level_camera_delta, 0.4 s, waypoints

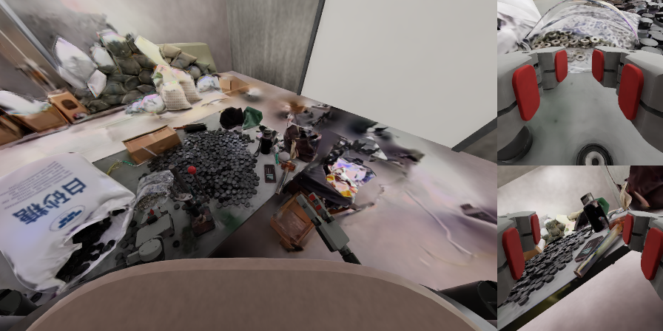R 310 691 378, -39 -10 92, 76 53 38, 106. L -553 773 348, -55 41 73, 81 4 59, 37. Base. Camera 823, -1 75 66, 100 1 0

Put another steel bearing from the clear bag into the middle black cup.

R500500500500500500500 L468505538513502510501 B500500500
